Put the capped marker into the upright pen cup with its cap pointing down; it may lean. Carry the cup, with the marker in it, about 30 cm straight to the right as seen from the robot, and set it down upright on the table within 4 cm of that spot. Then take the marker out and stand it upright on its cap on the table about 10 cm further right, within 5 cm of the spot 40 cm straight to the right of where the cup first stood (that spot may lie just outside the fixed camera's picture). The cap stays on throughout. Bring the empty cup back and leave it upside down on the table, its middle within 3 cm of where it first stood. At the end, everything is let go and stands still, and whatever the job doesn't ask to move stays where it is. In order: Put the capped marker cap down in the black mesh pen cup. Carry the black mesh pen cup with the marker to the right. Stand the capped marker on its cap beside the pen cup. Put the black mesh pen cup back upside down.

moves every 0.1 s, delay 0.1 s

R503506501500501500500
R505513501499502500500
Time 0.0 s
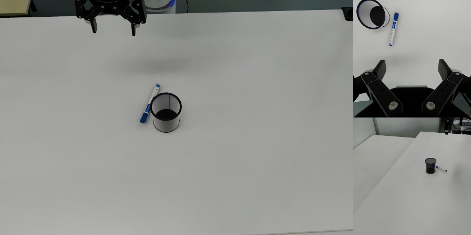C564 R467640375495600494400496506090e480579499

R511526503498504500491
R516537503496506500491
R516536505496506500491
R517538509496506500491
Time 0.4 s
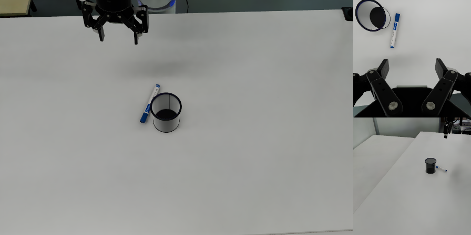C564 R470647374496600493401496509081e480579499

R517537511495507500492
R517538512495507500492
R517541513495508501492
R517542513495508501493
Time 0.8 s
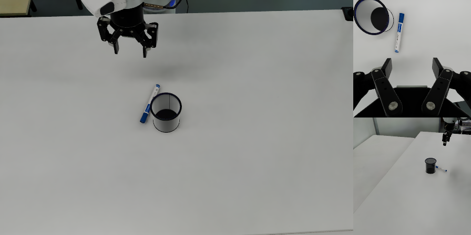C564 R475660375496599491401498515072e481579501

R516541513494508501493
R516541513494508501482
R516541513494508501483
R516540512495507501483
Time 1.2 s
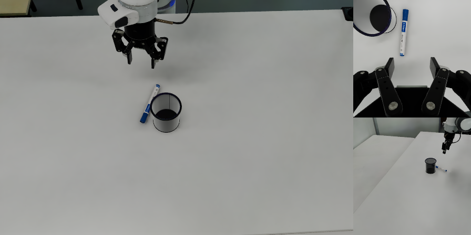C564 R481673377496599487403499523058e482578502

R515540511495507501500
R515541510495507502500
R513541508495506502500
R509530505496505501500
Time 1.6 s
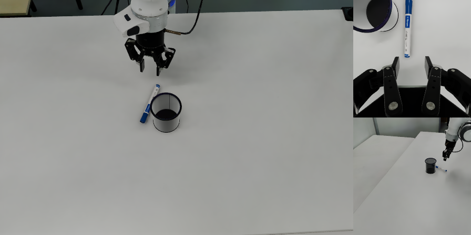C564 R486686379495599484404500529048e482578501

R506527503497503501500
R503523501498503501500
R502523500498502501500
R502522499498502501500
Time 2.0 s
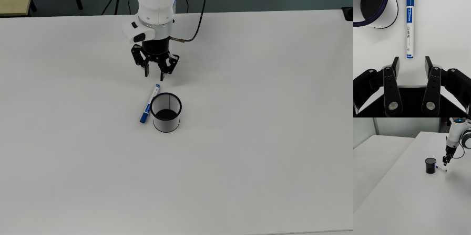C564 R488695381494598482405500532048e483579499

R502519499
R502515499
R502512499
R501510499
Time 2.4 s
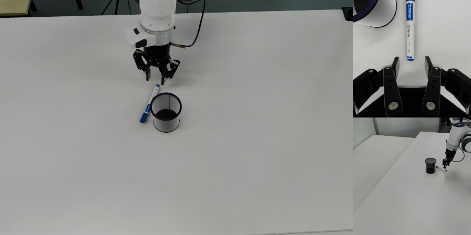C564 R489700381494598482406500533048e483580496

R501509499
R500510499
R500509499
R500506499
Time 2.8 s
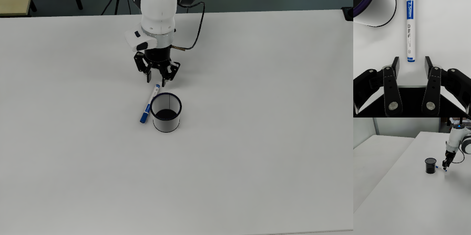C564 R489703381494598482406500533048e483580495

R500504499
hold
hold
hold
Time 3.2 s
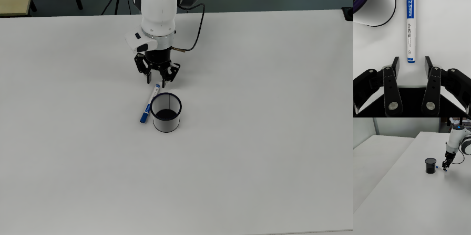C564 R489704381494598482406500533048e484580494

hold
hold
hold
hold
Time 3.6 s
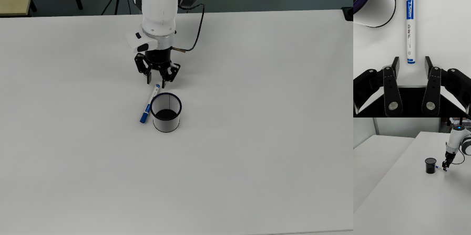C564 R489704380493598481406500533048e484580494

hold
hold
hold
R499502500500500500492
R499505499500500500492
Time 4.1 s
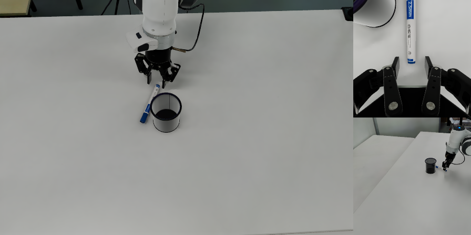C564 R489705380493598481406500534048e484580494

R499507499500500500492
R498509498
R498510498
R497509498
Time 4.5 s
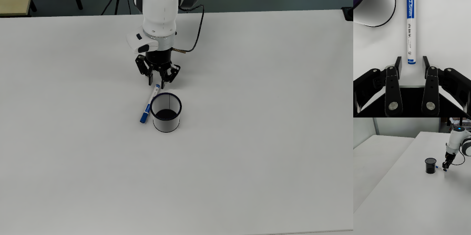C564 R489706380493598481406500533040e484581493

R497509498
R497509498
R496509498
R496510498
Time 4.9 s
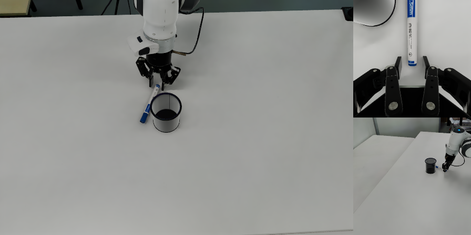C564 R490708380493598481406500533040e484581491

R496510498
R496510499
R496510499
R495511499
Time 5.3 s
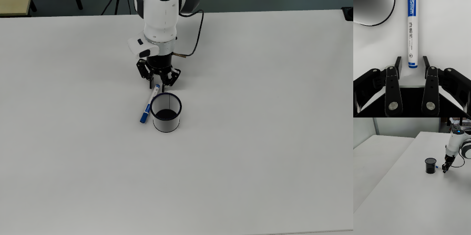C564 R490710380493598480406500533040e484582490

R495514499
R495517500
R495519500
R500500500500500500500
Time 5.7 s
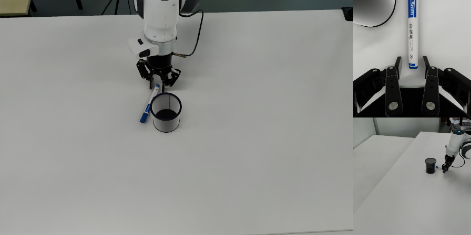C564 R490710380493598480406500533040e484582490

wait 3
R498498499
R497496498501501500500
R497496498
R497496498
R497496498501501500460
R497496498501501500460
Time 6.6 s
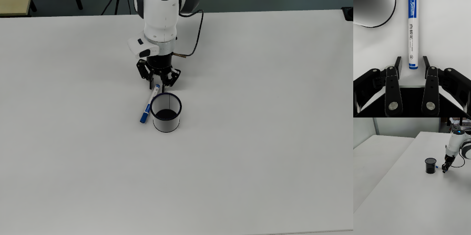C564 R490710380493598479406501533040e484582490

R497497498502501500461
R498498499502500500477
R499499500501500500485
R501500500501500500485
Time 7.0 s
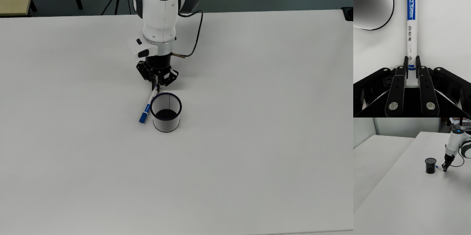C564 R489709379493598480406500534015e484582490

R501501501501500500485
hold
hold
hold
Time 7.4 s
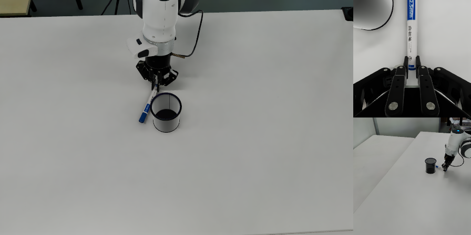C564 R489709379492598481406499534015e484582490

hold
R501493500
R501485499
R500465500
R500446501
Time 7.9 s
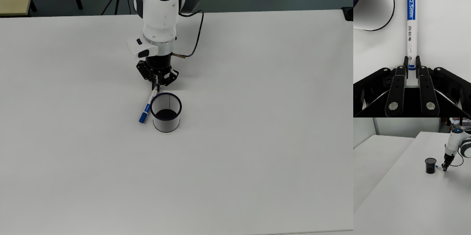C564 R489708379492598481406499535015e484582491

R500431502
R500424504500497500490
R500433503502493502490
R499445502505489504490
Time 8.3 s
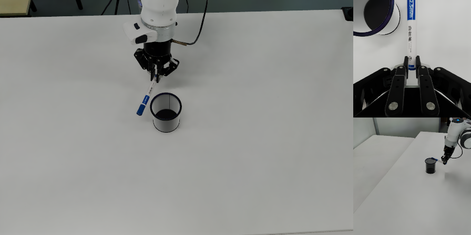C564 R489690378492598482406499534015e483579498

R499462498508484506490
R499475494511481507490
R498482490512478508490
R497485486513477509490
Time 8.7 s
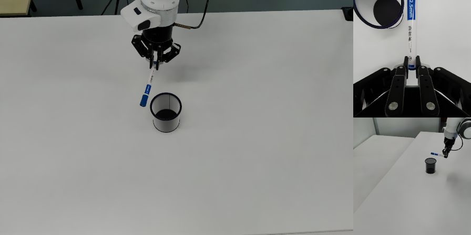C564 R489677379490599488402492520015e483578501

R496487483513477510490
R494486482513477512490
R492486481512477513490
R491485480512476513490
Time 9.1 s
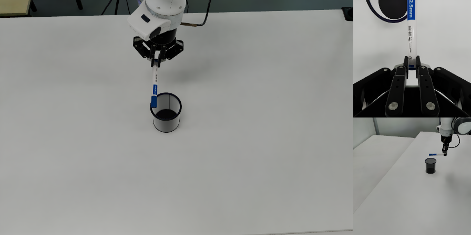C564 R490672377484599499401484496015e485580495

R491484480512476513490
R490483480512476513490
R490483480512477513490
R490483479512477513490
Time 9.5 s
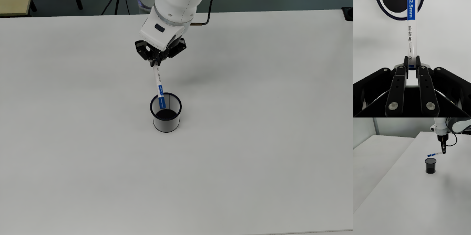C564 R489667375474596507407477471015e487583487

R490483479512477513490
R490482479512477513490
R490482479512477513490
R490482478512477512490
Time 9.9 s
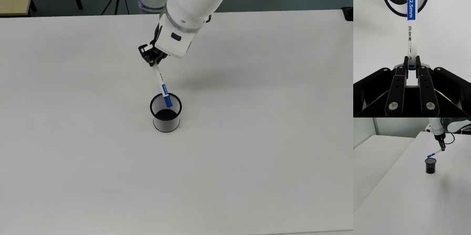C564 R488662372463592512419474447015e490587481

R490482478512477512490
R490482478512477512490
R490484476512477512490
R491486474512477513490
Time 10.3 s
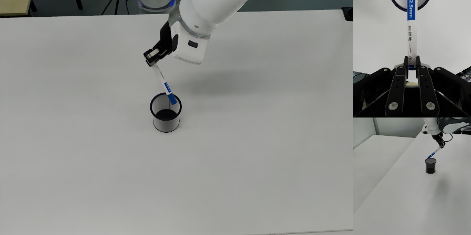C564 R487657369452586514436476427015e493591475

R491490472512477513490
R491492470512477512490
R490493470512477512490
R490493469512477512490
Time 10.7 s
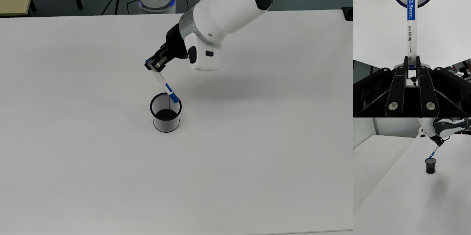C564 R486655364441579513457482412015e496595470

R490493471511478512490
R491493473510479511490
R492493477508483509490
R493493479506485508490
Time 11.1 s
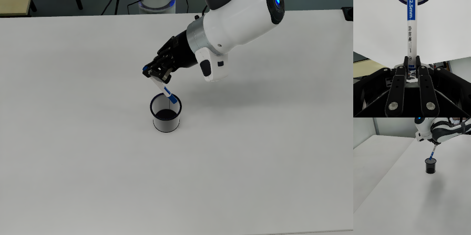C564 R485654359432572509478491403015e498598466

R493493480505487508490
R493493479505487508490
R494495480504488507490
R495496481503489506490
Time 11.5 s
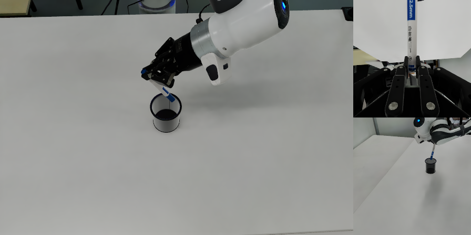C564 R484653356427568506490497401015e499600465

R495496481502490505490
R495496483501492504490
R495496484499494503490
R496497484498495503490
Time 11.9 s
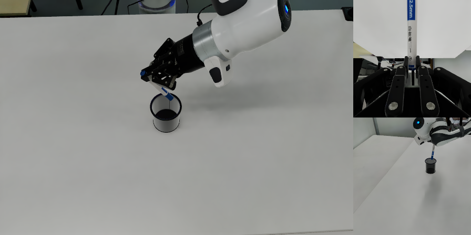C564 R484652355425566505495502400015e500600465

R496497485498496503490
R496498485497496503490
R496498485497496502490
R497499488498497502490
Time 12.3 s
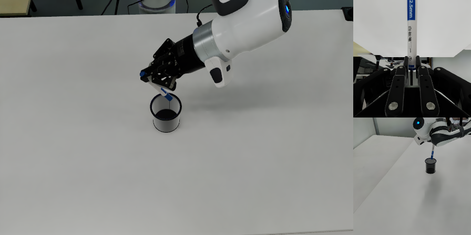C564 R483652354424565503498502400015e500601464

R497500492
R498500495
R499500497
R499500499
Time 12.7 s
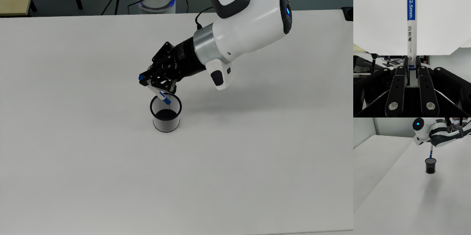C564 R483652351423564500500500400015e500601464

hold
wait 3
R502507501
R502514501
R505529502
